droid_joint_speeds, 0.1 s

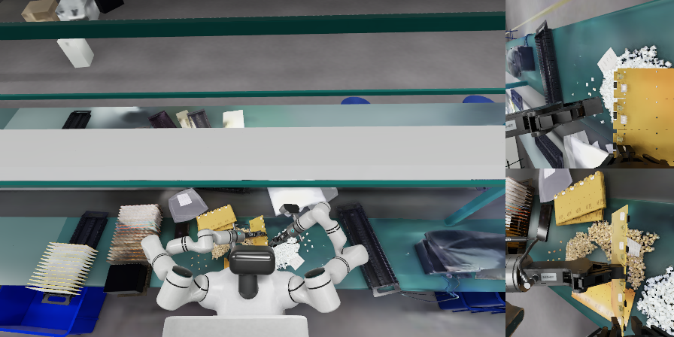R joints 31 88 -92 -102 -87 -103 206, 219 -98 173, -20 58 -79, 29 -74 -61, 22. L joints -33 -88 136 120 135 42 -86, 277 -54 154, 27 -74 -61, 2 64 -77, 6. Camera -126 -41 1346, 55 3 -83, 2 -100 -3

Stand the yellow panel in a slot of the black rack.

[0.03, 0.02, -0.03, 0.00, -0.02, 0.00, 0.03, 0.65, -0.01, 0.01, 0.00, 0.00, -0.01, -0.01, 0.00, 1.00]
